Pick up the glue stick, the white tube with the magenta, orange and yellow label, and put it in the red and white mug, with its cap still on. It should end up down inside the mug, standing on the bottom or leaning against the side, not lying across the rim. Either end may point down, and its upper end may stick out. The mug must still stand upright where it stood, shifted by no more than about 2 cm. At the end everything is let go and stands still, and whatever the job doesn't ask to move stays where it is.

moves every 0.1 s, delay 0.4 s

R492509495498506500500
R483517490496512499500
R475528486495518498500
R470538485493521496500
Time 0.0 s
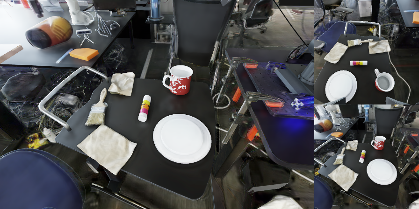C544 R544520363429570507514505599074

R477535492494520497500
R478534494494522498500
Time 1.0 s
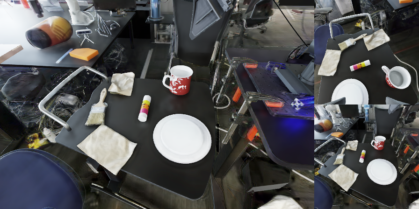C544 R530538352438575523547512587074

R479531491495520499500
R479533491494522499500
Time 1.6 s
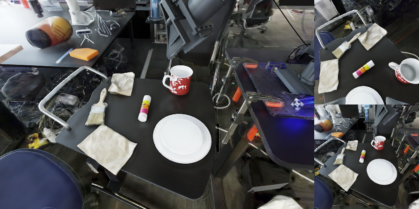C544 R519549346445577533568519570074

R489539492496520495500
R491542492496521494500
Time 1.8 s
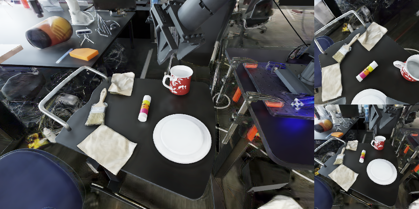C544 R514552344447577536574522563073

R492537494496518495500
R493541494496519495500
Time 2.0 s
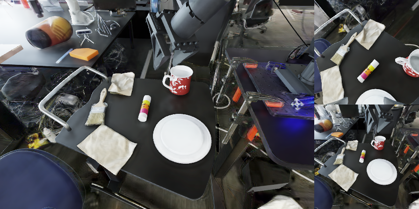C544 R511556342451578538580523556067

R497542495496519494500
R495538495497518494500
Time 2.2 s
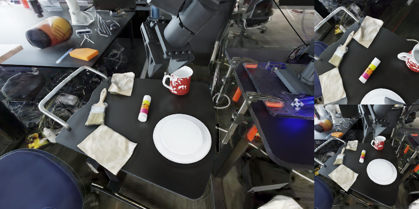C544 R508561340455580540584524548069

R498537496497516494500
R503534497498514494500
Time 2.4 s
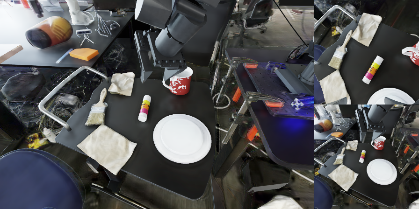C544 R504565338458581541588525540069

R504531498498513494500
R505528498499511494500
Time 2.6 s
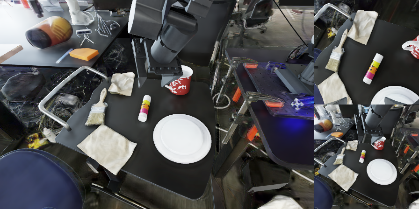C544 R501570337462582542591526531069

R506524499499508494500
R508523499500506494500
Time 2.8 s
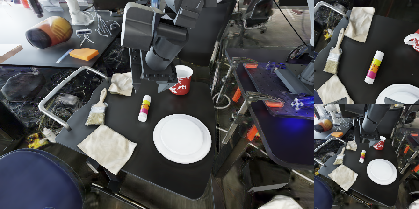C544 R499574335466584543594526524069

R508522498500505494500
R507523498500505494500
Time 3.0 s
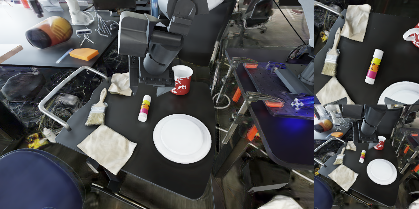C544 R497576335469584544595526518069

R507525498499505494500
R508526498499505494500
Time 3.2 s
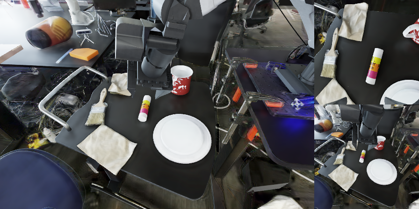C544 R497578334471585544596526514069

R509524498499504494500
R509520498500503494500
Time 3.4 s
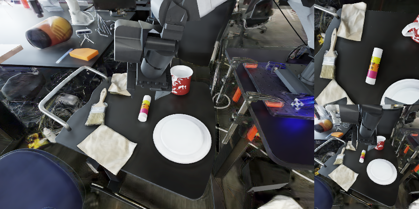C544 R496578334472585544596526511069

R509518498500502494500
R509516498500501495500
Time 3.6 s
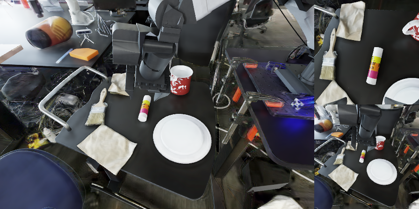C544 R495580334473585545596526509069

R510516498500501495500
R510517498500500494500
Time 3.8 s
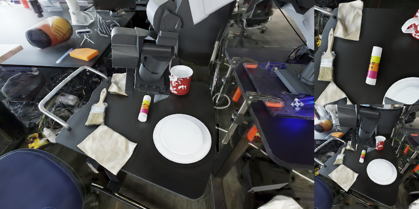C544 R495581334474585545596526507069

R510517498500500494500
R508514498500500495500
